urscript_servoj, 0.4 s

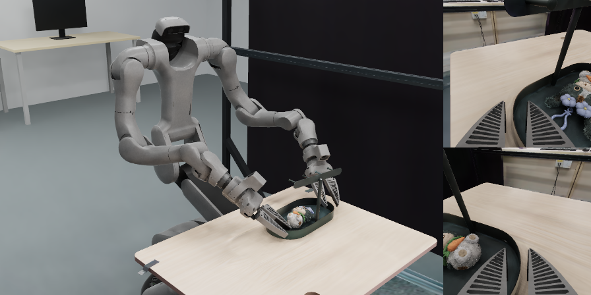R joints -79 -10 -15 -104 1 -50 17, 391 -51 32, 73 39 -56, 47 -88 0, 34. L joints 85 25 0 -106 -10 46 -29, 372 216 38, 73 -37 -57, -45 -89 0, 36. Base. Camera 1350 -1152 849, -71 61 -34, 65 76 0
servoj([-1.3809, -0.1683, -0.2560, -1.8193, 0.0209, -0.8720, 0.2894]) # right
rq_move(182) # right
servoj([1.4910, 0.4374, -0.0079, -1.8498, -0.1692, 0.7945, -0.5007]) # left
rq_move(179) # left
set_base([0.000, 0.000, 0.0000])

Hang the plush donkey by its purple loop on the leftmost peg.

servoj([-1.4187, -0.2009, -0.2231, -1.9799, 0.0300, -0.9879, 0.3109]) # right
rq_move(179) # right
servoj([1.4641, 0.5828, 0.0061, -1.9118, -0.2011, 0.8692, -0.6736]) # left
rq_move(175) # left
set_base([0.000, 0.000, 0.0004])
